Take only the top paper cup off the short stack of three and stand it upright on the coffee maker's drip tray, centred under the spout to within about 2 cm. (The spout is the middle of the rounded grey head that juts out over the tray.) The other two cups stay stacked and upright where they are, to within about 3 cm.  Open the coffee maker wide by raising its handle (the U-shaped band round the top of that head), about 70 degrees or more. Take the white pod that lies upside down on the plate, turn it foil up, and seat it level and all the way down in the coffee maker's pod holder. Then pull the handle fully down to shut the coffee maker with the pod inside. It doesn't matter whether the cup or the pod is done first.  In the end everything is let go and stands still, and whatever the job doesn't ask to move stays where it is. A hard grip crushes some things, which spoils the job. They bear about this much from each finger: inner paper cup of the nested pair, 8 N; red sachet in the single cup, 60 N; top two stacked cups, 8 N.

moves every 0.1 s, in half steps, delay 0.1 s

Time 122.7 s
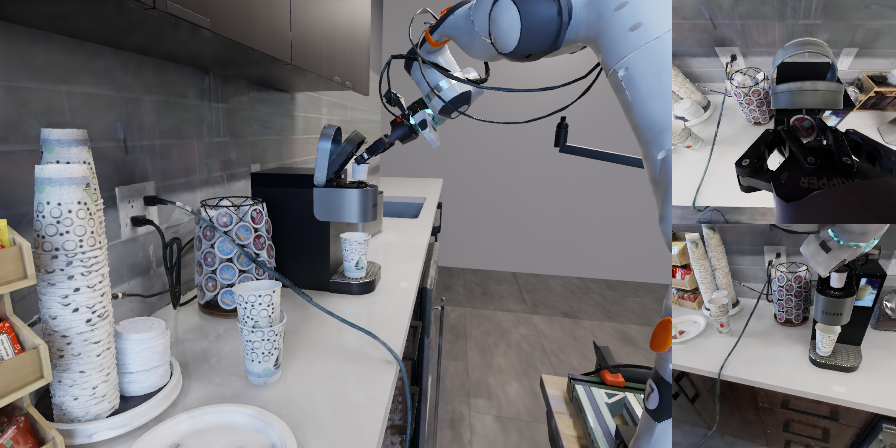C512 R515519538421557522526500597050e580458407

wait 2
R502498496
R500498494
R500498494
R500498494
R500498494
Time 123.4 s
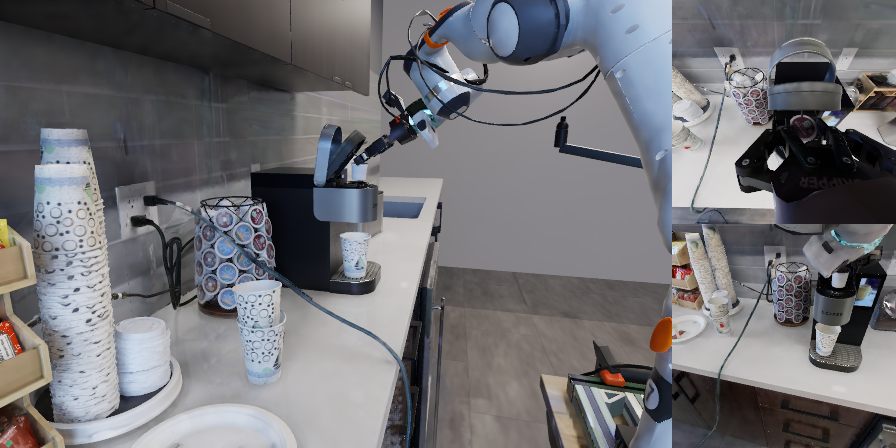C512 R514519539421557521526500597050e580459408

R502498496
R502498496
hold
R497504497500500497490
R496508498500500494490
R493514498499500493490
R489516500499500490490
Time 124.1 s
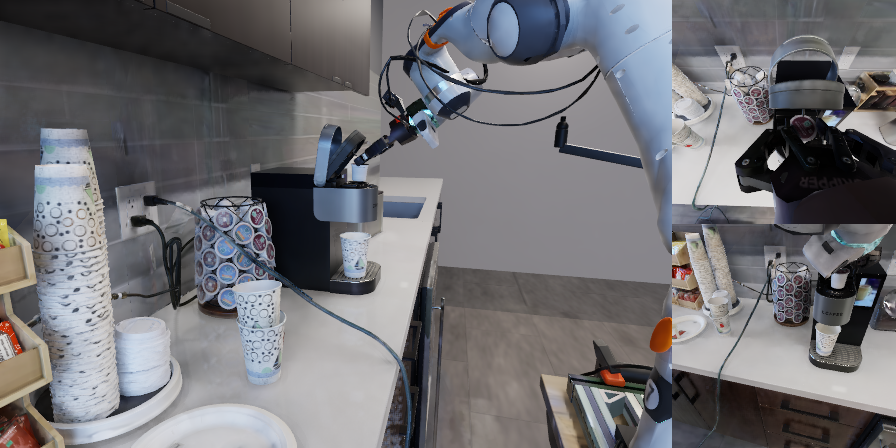C512 R515520538421558521525500597050e580459408

R489520503499502493490
R490522504
R493524507
R495528510
R495528510
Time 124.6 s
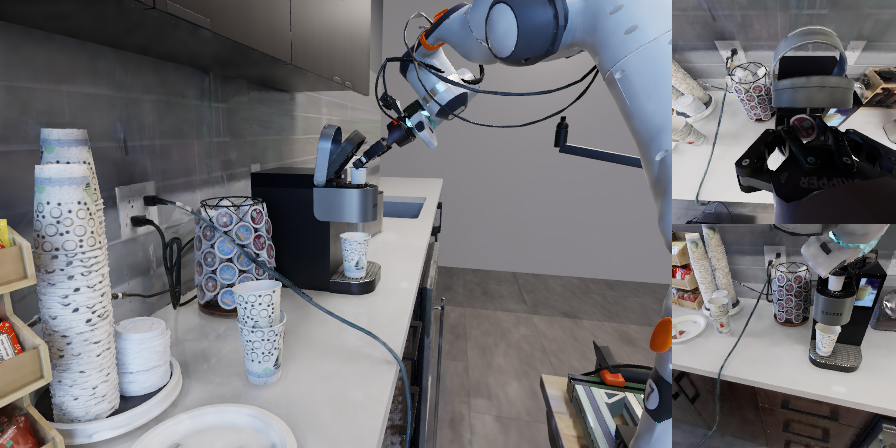C512 R514522537422560519524501597050e579460408

R495528510
R495524510
R495520510
R497516508
R498514510
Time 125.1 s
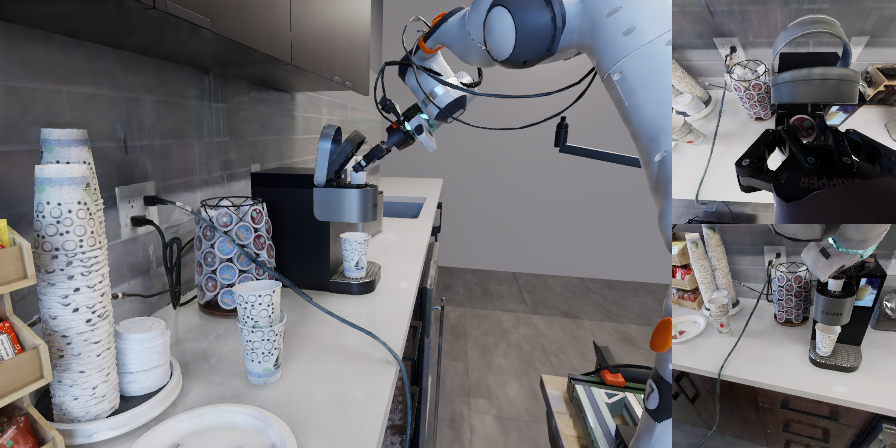C512 R513524537423561519524501597050e578460409

R497512508
R497506506
R498502504
hold
R500494500
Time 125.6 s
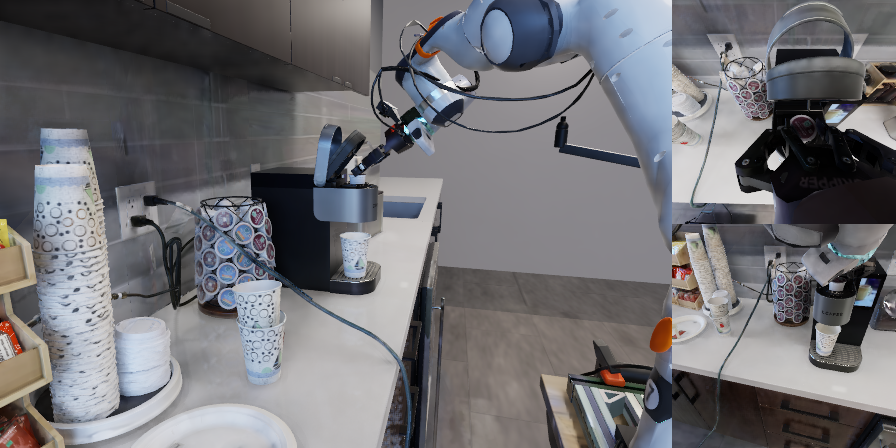C512 R513526538424561520526500597050e578461409

R501494499
R501496499
R503496497
R503496497
R503496497
R502496496
R500498497
R499498496
R499498496
R500508497
R502520496
R502528496
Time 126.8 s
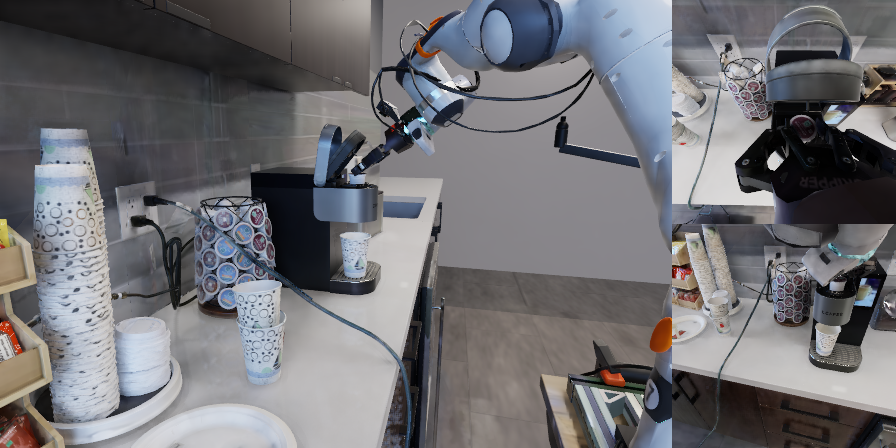C512 R513526539423561521526499597050e577461409

R501532499
R500532500
R500532503
R500530503
R498526504
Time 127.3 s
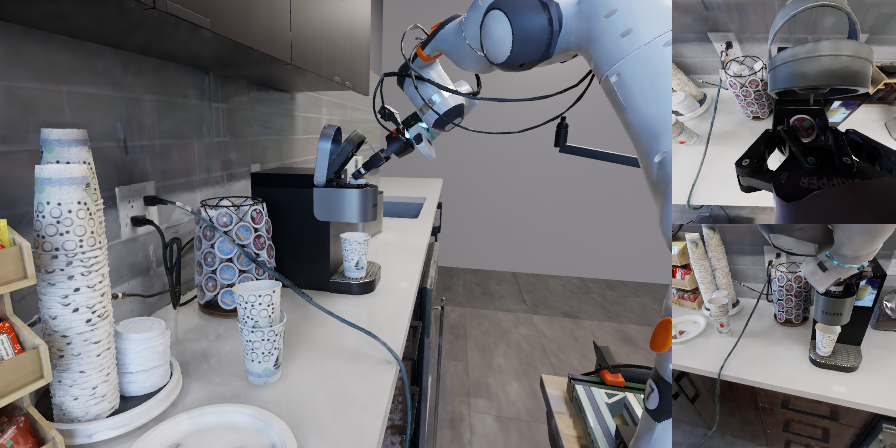C512 R513529538423560521526500597050e577461409

R498522504
R498520504
R498520504
R498520504
R498518504
R498516504
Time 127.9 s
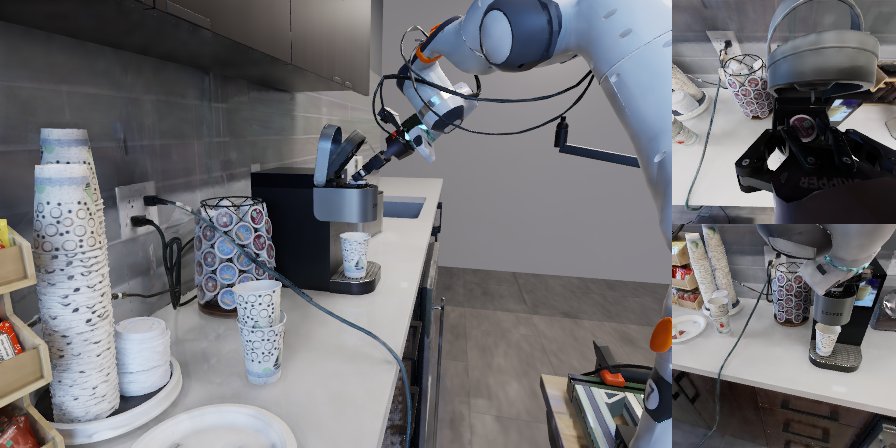C512 R513530538423560521526500597050e577461409

R501512504
R503508503
R503508503
R503508503
R503508503
R503508503
R503508503
R503508503
R503508503
R503508503
R503508503
R503508503500498497514
R503508503500498497511
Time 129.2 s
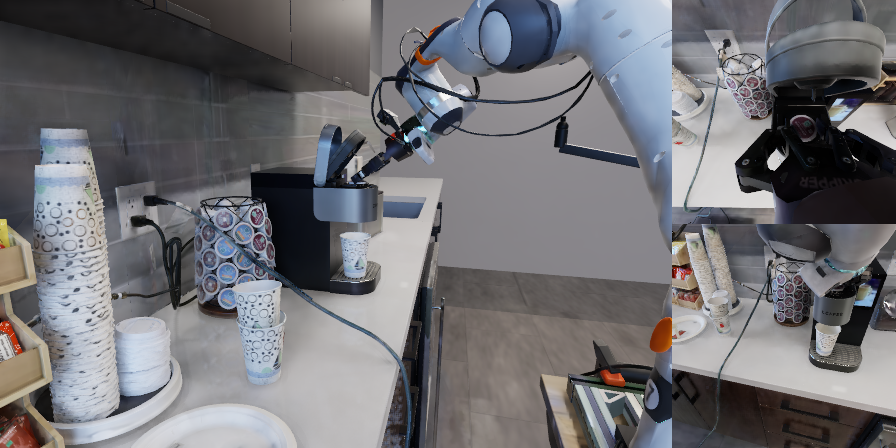C512 R513531538423560521526500596050e577462409

R503508503500498497511
hold
hold
hold
hold
hold
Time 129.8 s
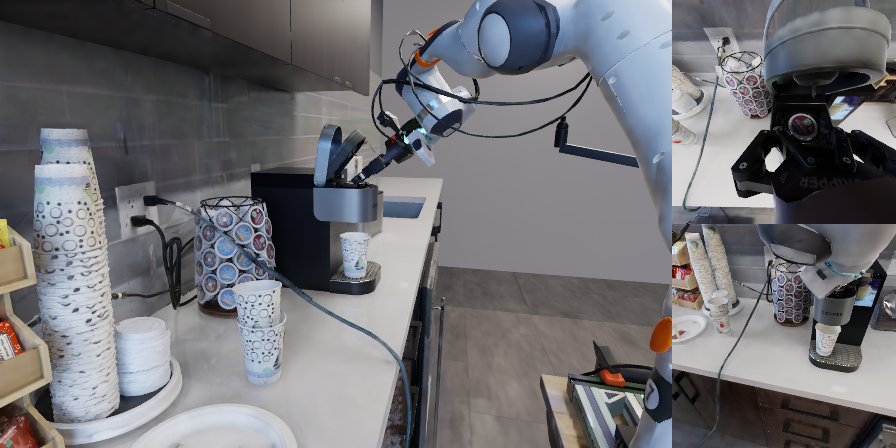C512 R513532538423561521526499597061e577462410

hold
hold
hold
R516482496
R533468491
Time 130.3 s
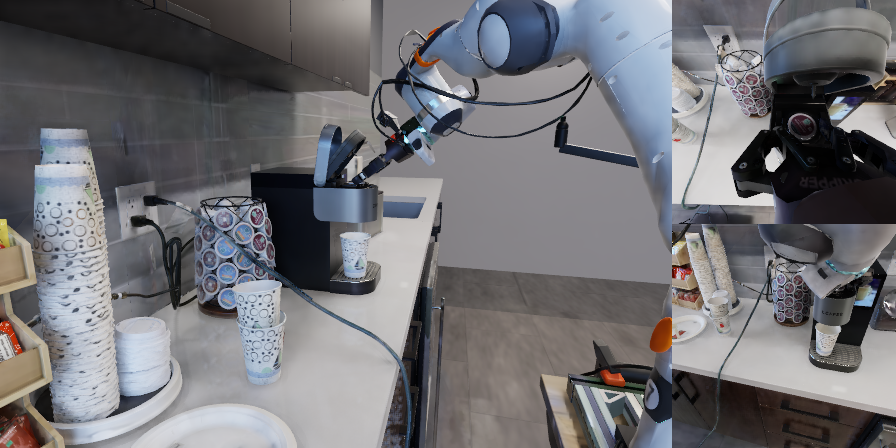C512 R513532538424561521525499597061e577462410

R554452485
R570434475
R580418465
R586412454497502506500
R561432454497502506500
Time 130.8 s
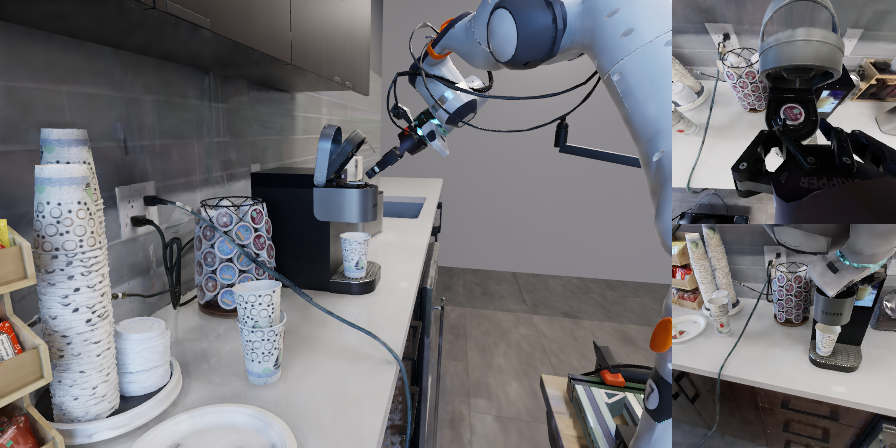C512 R524527540425563521525497597061e581460409

R534454457496502507500
R510474461496500507500
R498486466497500506500
R498490472
R496486473
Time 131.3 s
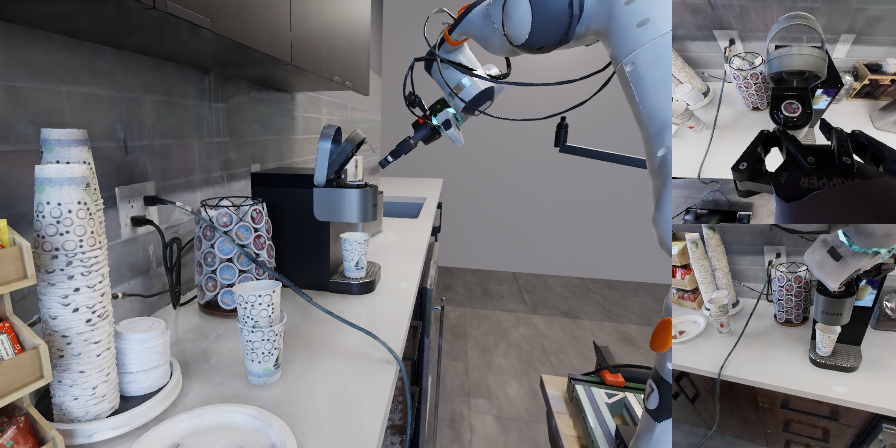C512 R531521537424562521525498597061e585456406

R498484477
R500484483
R502490490
R503496497
R501502504
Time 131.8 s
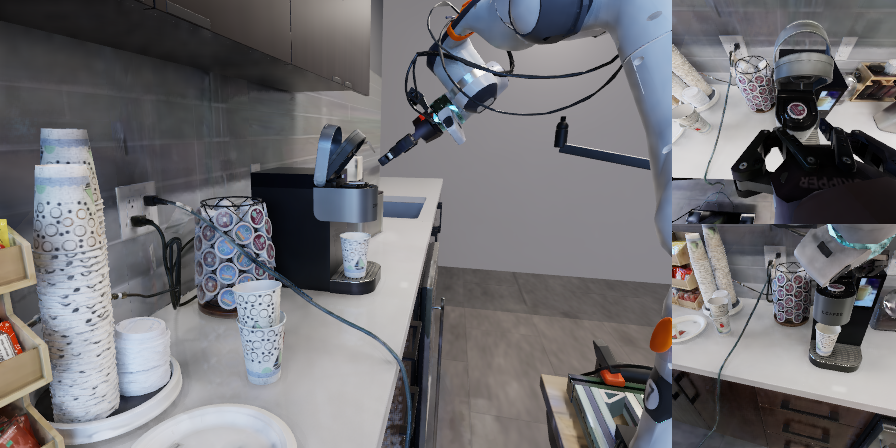C512 R530519533423561520525500597061e585453403

R500504508
R498504510
R497504508
R497502508
R498502510
R498502510
R500502508
R498502507
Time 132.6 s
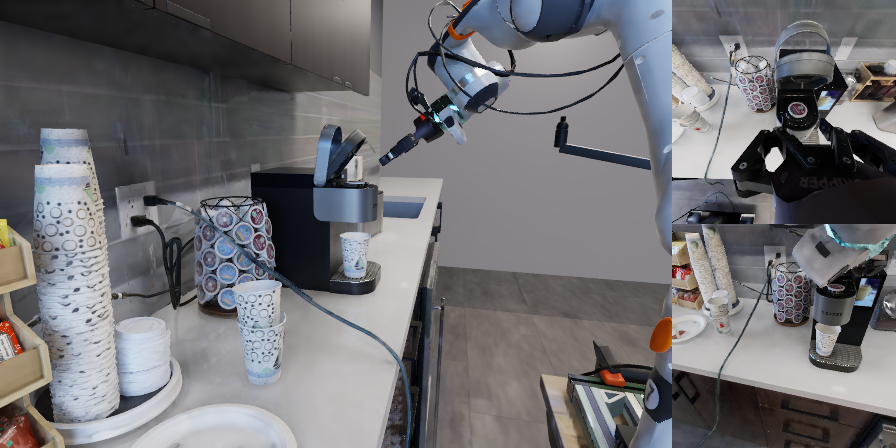C512 R530519533423561520525499597061e586453403

R498502507
R497500506
R498498504
R498498504
R500498503
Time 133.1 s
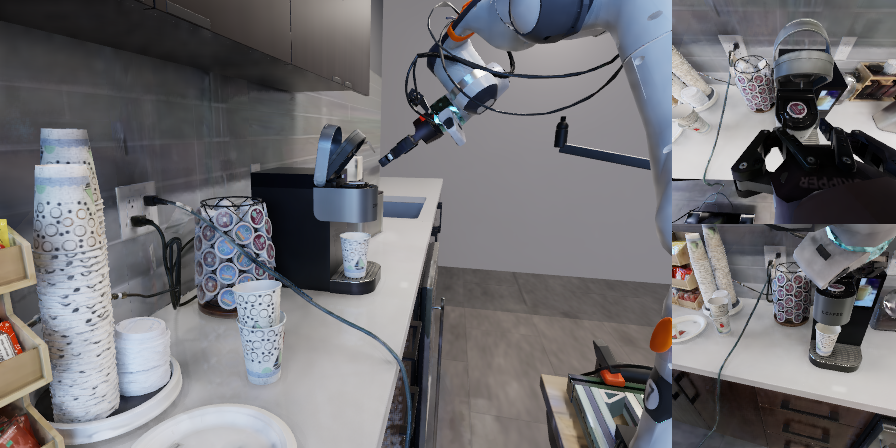C512 R530520534423561521525499597061e585453403

hold
hold
hold
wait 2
R500454500500500506460
R499410501500500511460
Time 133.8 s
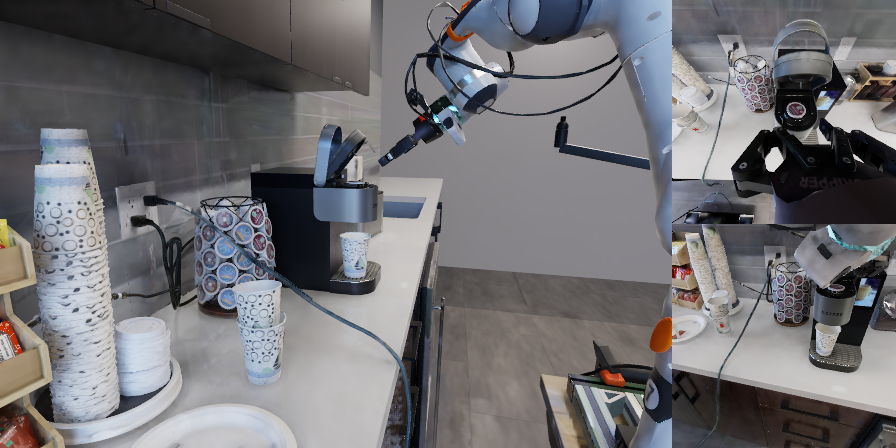C512 R530519534423561521525498597059e585453403

R496372498501500516460
R497348491498500518460
R483354491498500518463
R468370492497500517472
R436406500495498513482
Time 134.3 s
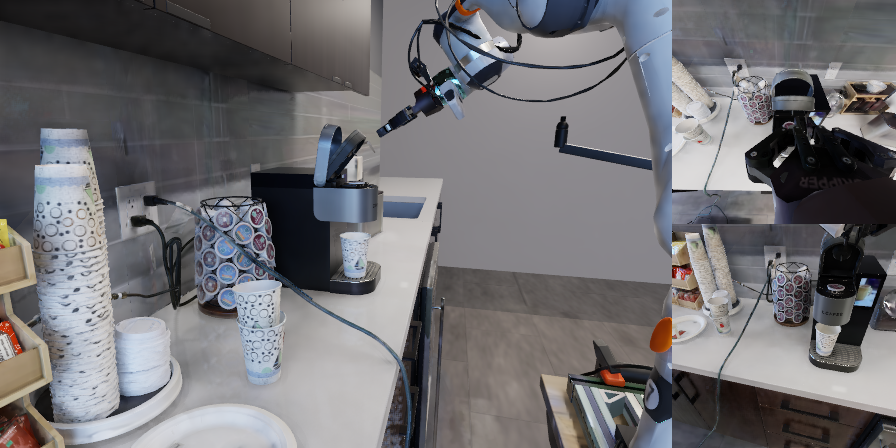C512 R528498537419554524526497596013e587452402

R409436509494498508492
R381464519494498506500
R365482532494500503500
R363498542493502496500
R367506549493502490500
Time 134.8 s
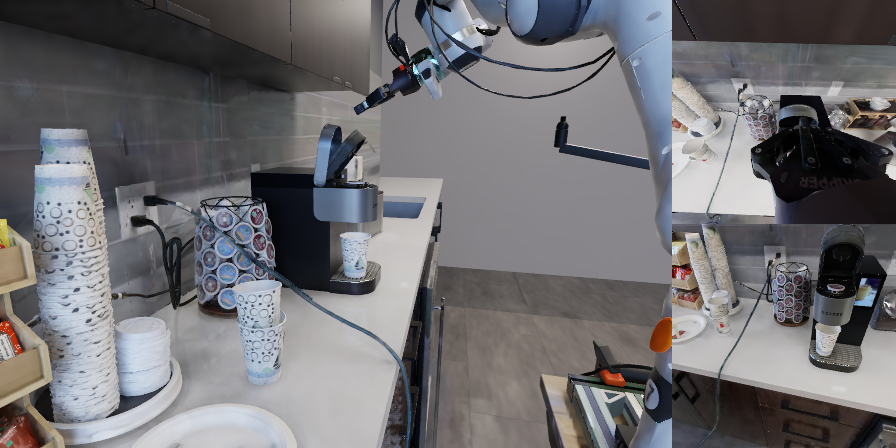C512 R511486538416550522524499597000e583456405

R376510549493504484500
R385514551494504479500
R424526542493504481500
R460536530496504487500
R494544522496502493500
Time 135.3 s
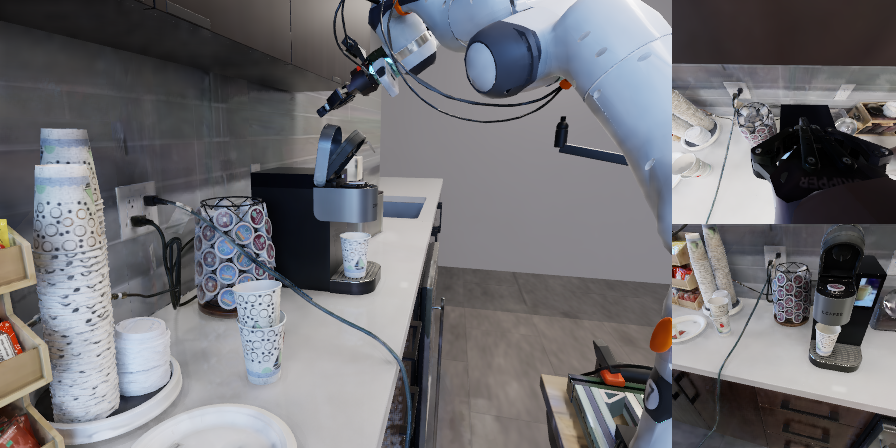C512 R488489543420556520525500597000e574469415

R514542517497502494500
R518520513
R515504507
R533498499
R554498493
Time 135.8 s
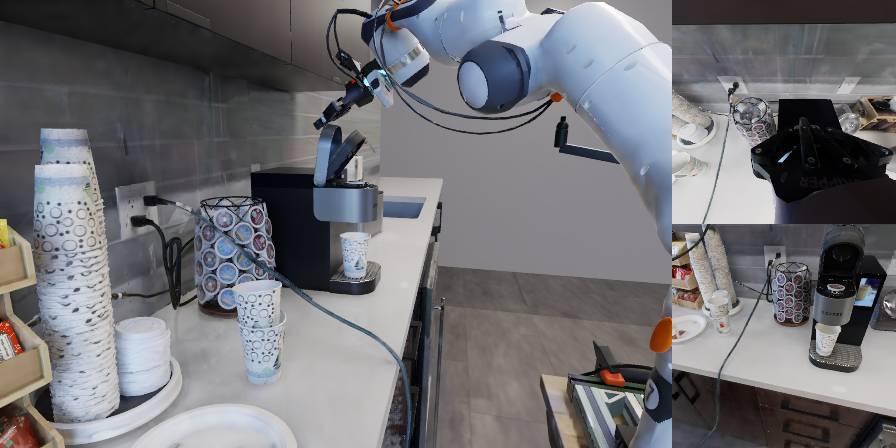C512 R487496545421559520525501597000e573473418

R577504485
R594510477
R607524468
R613534459
R610548453
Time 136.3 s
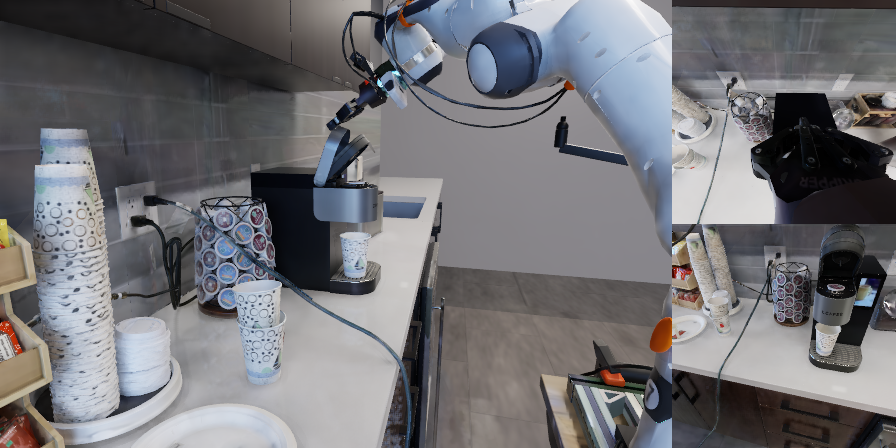C512 R497497545422558521525499597000e576468415

R606558449
R598568446
R592572446
R583576449
R576576450
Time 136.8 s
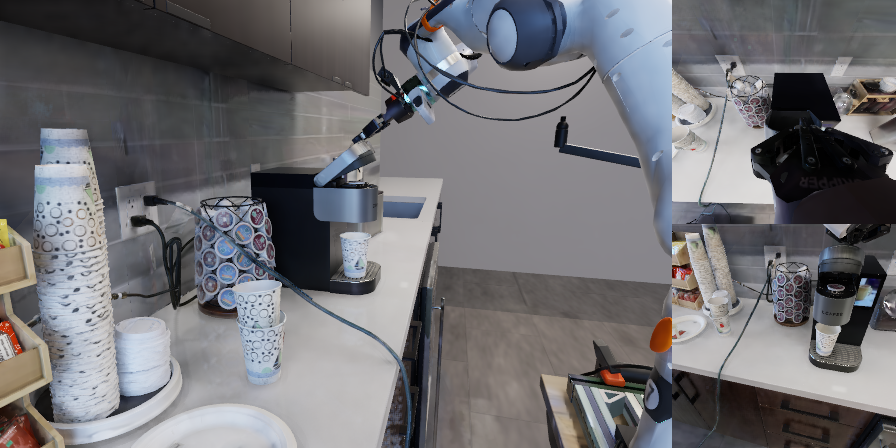C512 R514508542423560521525499597000e581460410

R566574454
R558570456
R543558462
R532548464
R522536468
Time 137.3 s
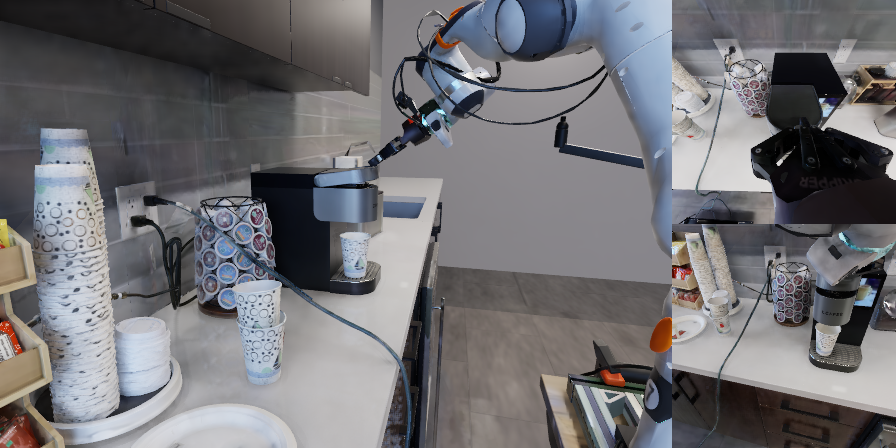C512 R524521539422560520525500597000e583458408

R516532471
R511520473
R511520473
R511520473
R509520475
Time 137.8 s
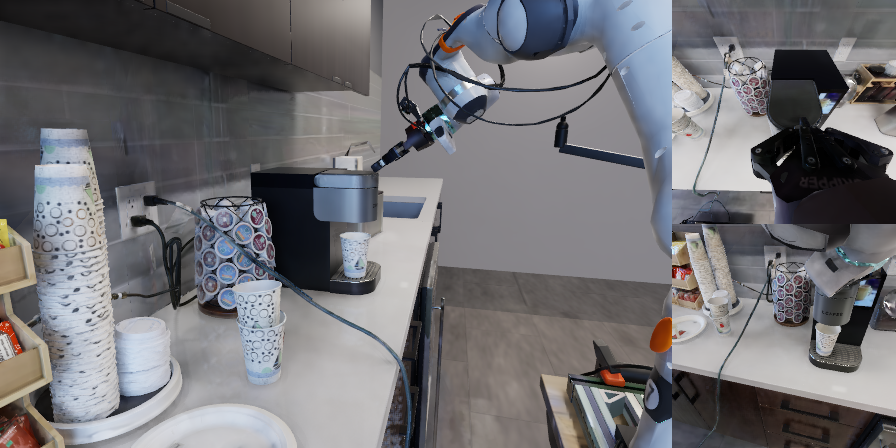C512 R525524538422559521526500597000e583458408

R509520475
R509520475
R509520475
R508520476
R506520478
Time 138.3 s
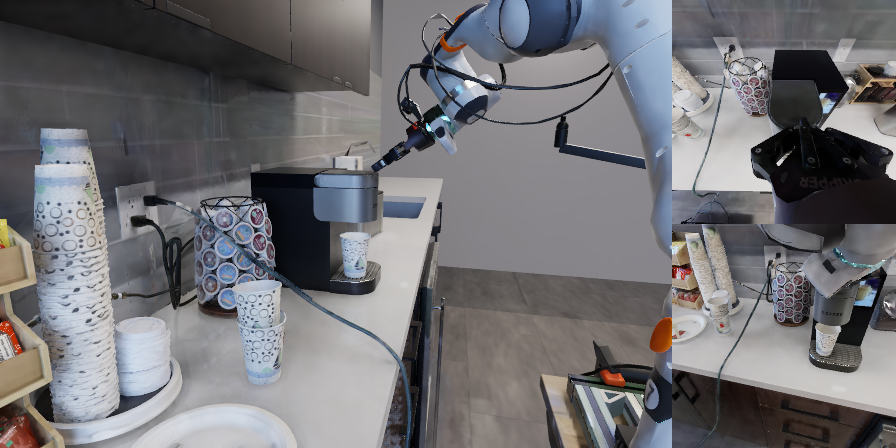C512 R526524537421558522526499597000e584457407

R505520482
R505520485
R505520485
R503520486
R503520486
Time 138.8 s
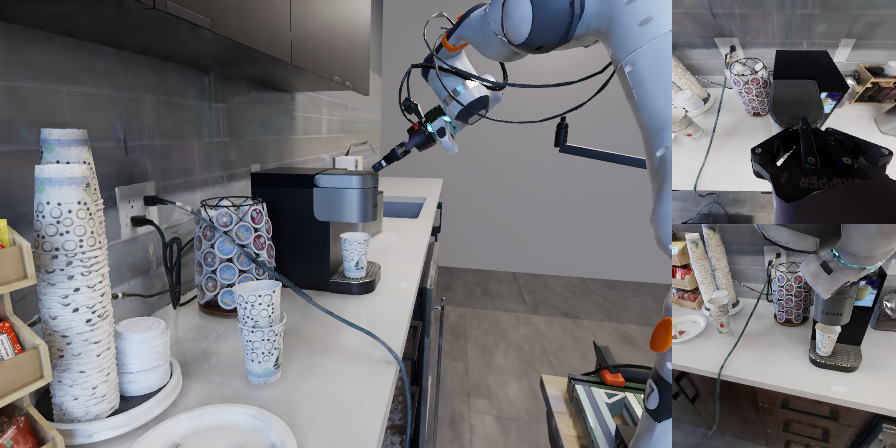C512 R526524537421558522526499597000e584456407

R505520487
R503520489
R503520489
R503520489
R503520492
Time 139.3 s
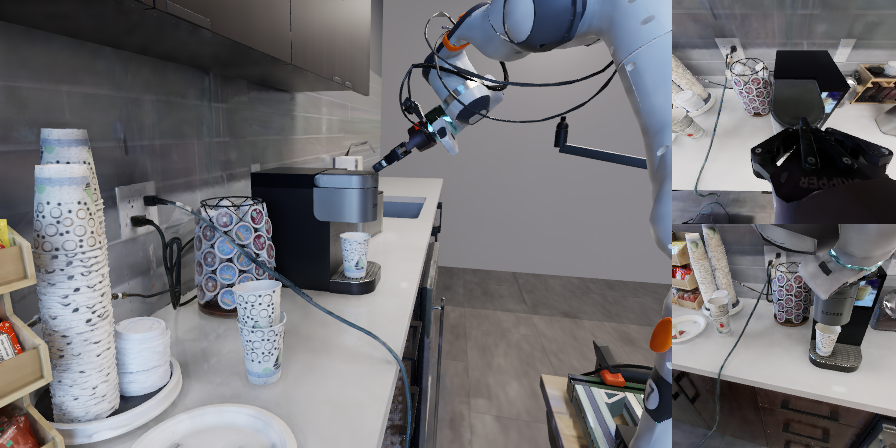C512 R526524536421557522526500597000e585456406

R503520492
R502520493
R502520493
R502520493
R502520493
R502520493
R502520493
R500520494
R500520494
R517506489497500497540
R533492485497500497540
R564496478497500497540
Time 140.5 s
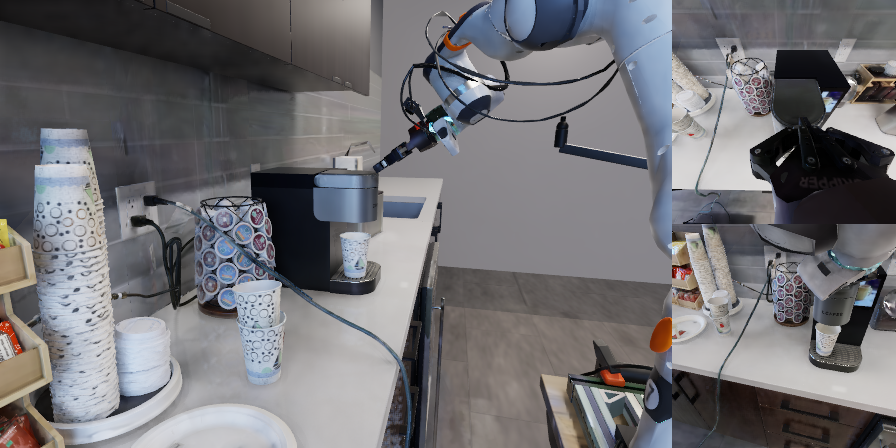C512 R527524535421558521526500597008e585455406

R586490474499498499540
R591506471499498501540
R588516471501498504540
R573534475501498504540
R560548479503498506539
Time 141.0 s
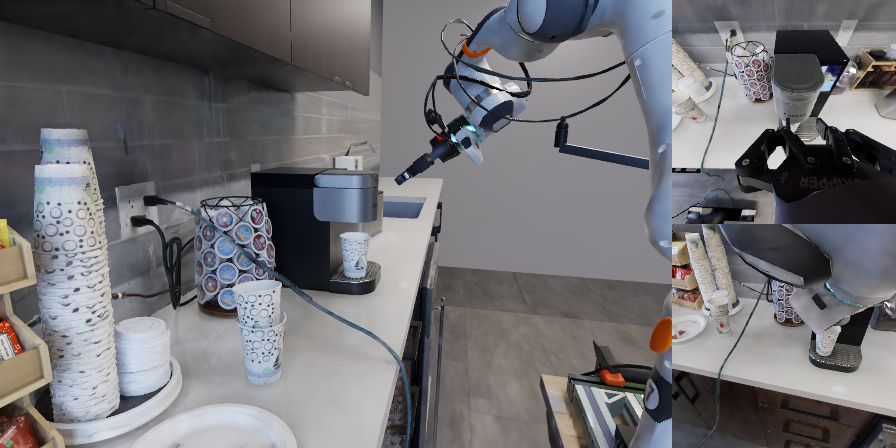C512 R543533531424561520526500597054e589453405

R533524488501500507530
R513496499503500509520
R500472511503500509511
R494462517503500509500
R492460518503500509500
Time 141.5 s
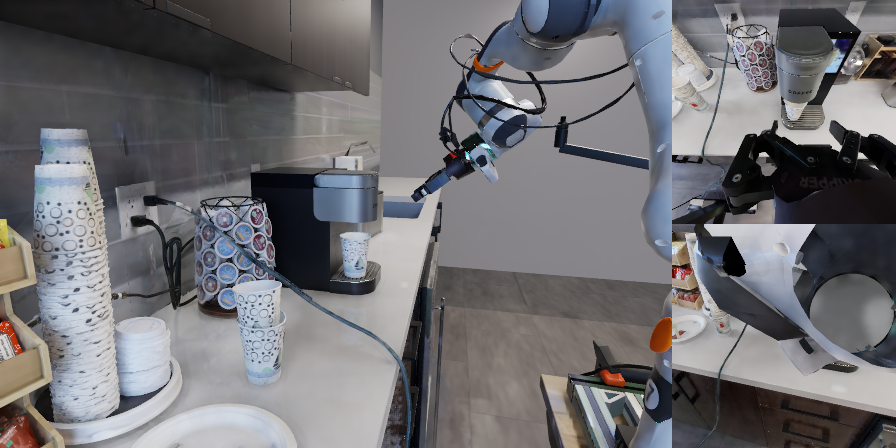C512 R549542527424562519525501597089e591453405

R492460518503502509500
R495464518504502507500
R500472514
R500484508
R500494503
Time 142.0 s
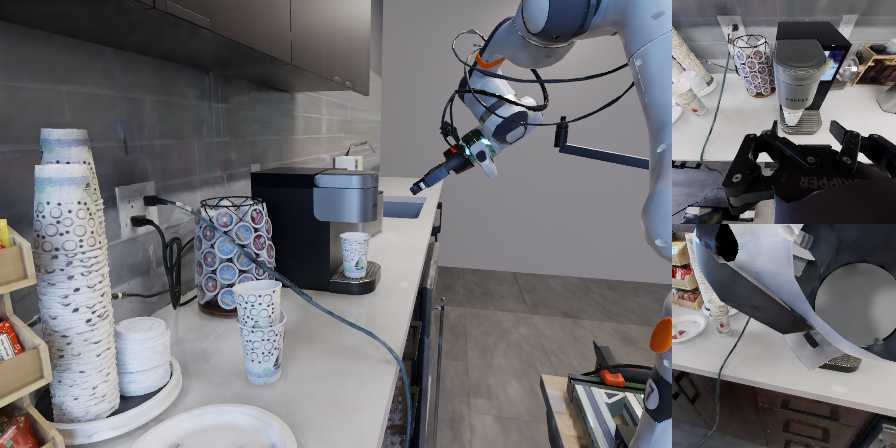C512 R549538529422559521526500597089e591453405

hold
R497504500
R497504500
R499504499
R500504500
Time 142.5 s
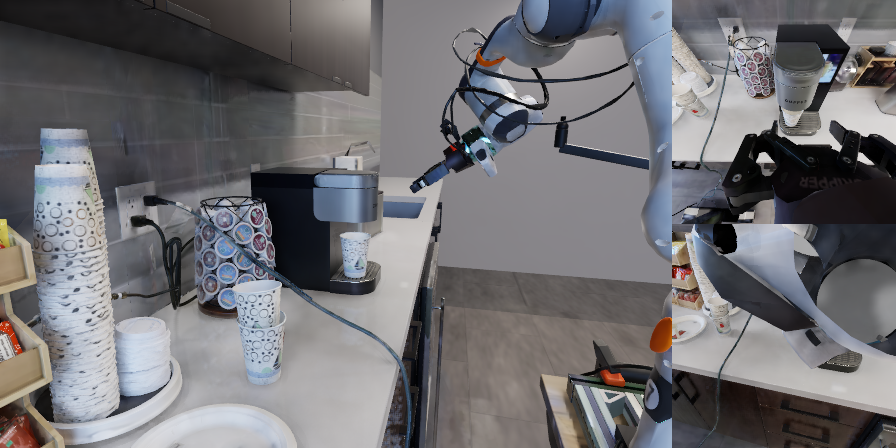C512 R548537529422558521526500597089e591453405

R501504501
R503504500
R501504501
R500504500
R500504500
R500504500
R500504500
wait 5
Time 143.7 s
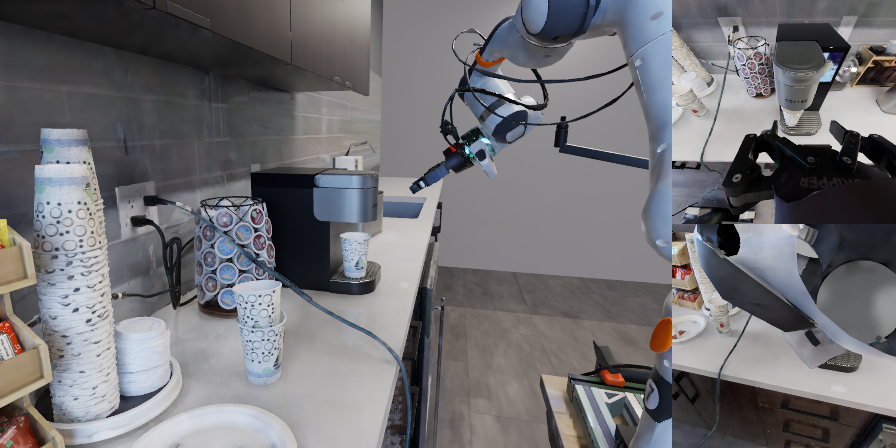C512 R548537529422559520526501597089e591453405

hold
hold
hold
hold
hold
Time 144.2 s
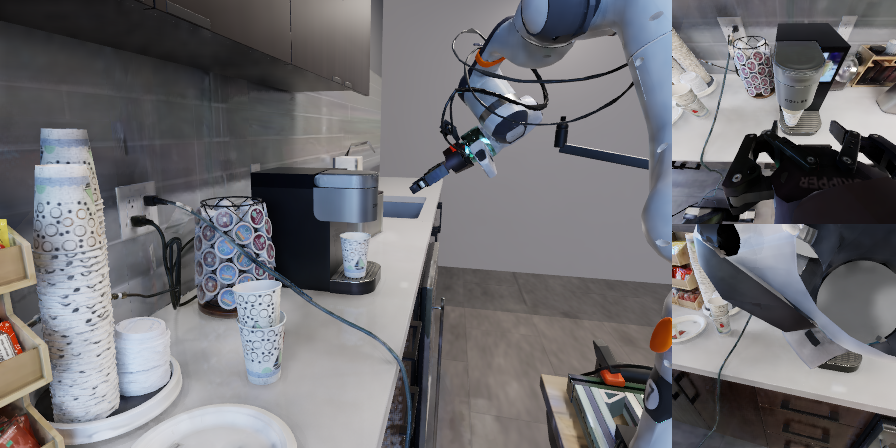C512 R548537529422559521526501597089e591453405

done
